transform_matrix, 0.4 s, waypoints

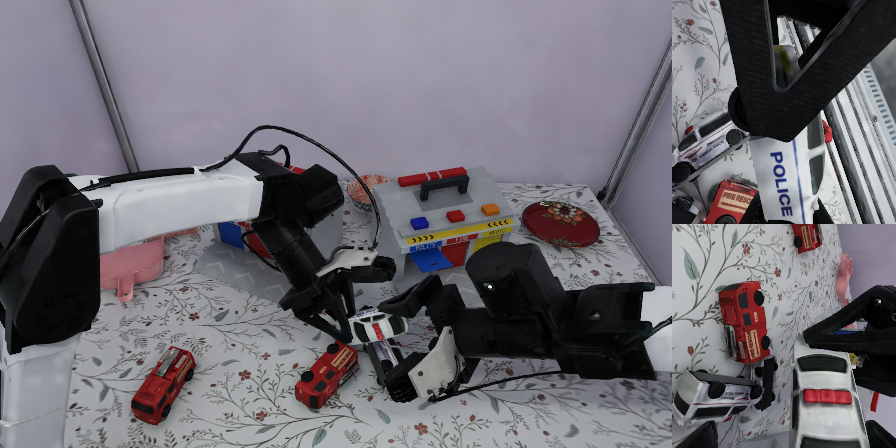R 195 -34 162, 39 73 -57, 41 42 81, 81. L 213 38 149, -42 -54 -73, -90 32 29, 22. Camera -173 39 657, 77 2 -64, 2 -100 -1
right matrix: -0.829 0.406 0.385 0.195 0.543 0.418 0.728 -0.034 0.134 0.812 -0.567 0.162; gripper: 0.081
left matrix: -0.077 -0.904 -0.421 0.213 -0.779 0.319 -0.541 0.038 0.623 0.286 -0.728 0.149; gripper: 0.022

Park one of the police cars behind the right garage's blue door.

right matrix: -0.816 0.409 0.409 0.202 0.559 0.378 0.738 -0.029 0.147 0.830 -0.537 0.176
left gripper: 0.000
